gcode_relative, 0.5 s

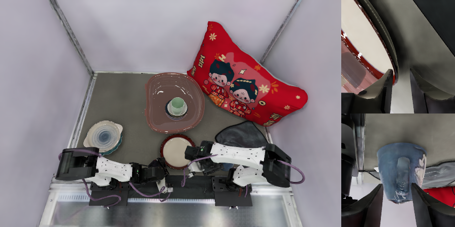R 93 -237 78, 7 -34 -94, 95 31 -4, 39. L 112 51 21, 42 -55 -72, -40 60 -69, 23. Camera -141 22 977, 50 -1 -87, 1 -100 2

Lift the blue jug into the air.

T1 G91 G1 X-0.3 Y-0.1 Z0.5 A0.1 B-0.1 C-0.2 S23.7
T2 G91 G1 X-0.1 Y-0.5 Z0.0 A-0.5 B0.1 C-0.3 S11.4
